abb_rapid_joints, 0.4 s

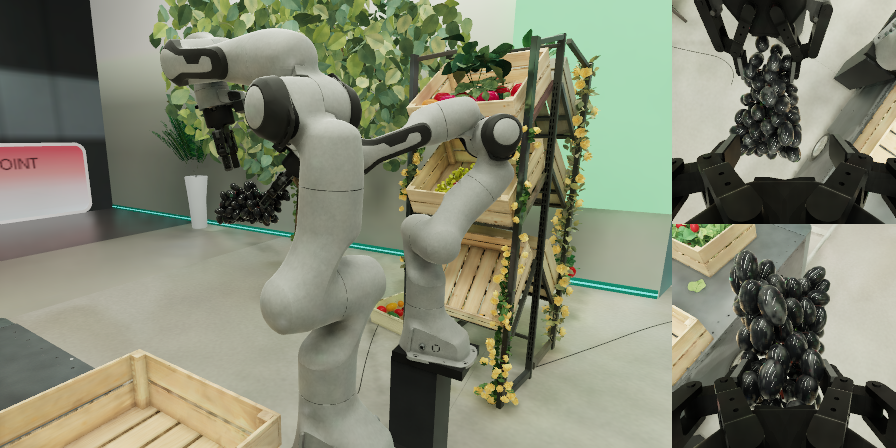R joints 43 -47 -11 -154 -17 148 -33, 390 -20 455, 56 33 -76, 51 -86 1, 59. L joints -16 -4 -2 -86 -11 75 80, 447 50 552, -17 -13 -98, -57 82 -1, 78. Camera -402 831 625, 54 -82 -20, -84 -55 0
T_ROB_R: MoveAbsJ [42.6,-46.8,-11.3,-153.9,-16.9,147.6,-33.3], vmax, fine, tool0;
T_ROB_R: g_MoveTo 58.7;
T_ROB_L: MoveAbsJ [-16.2,-3.7,-2.1,-85.8,-10.7,75.4,79.8], vmax, fine, tool0;
T_ROB_L: g_MoveTo 78.0;

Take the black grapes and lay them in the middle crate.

T_ROB_R: MoveAbsJ [25.6,-62.9,2.1,-160.2,-23.7,137.3,-16.8], vmax, fine, tool0;
T_ROB_R: g_MoveTo 19.5;
T_ROB_L: MoveAbsJ [-15.6,0.3,-1.6,-77.1,-10.4,70.3,80.0], vmax, fine, tool0;
T_ROB_L: g_MoveTo 78.6;
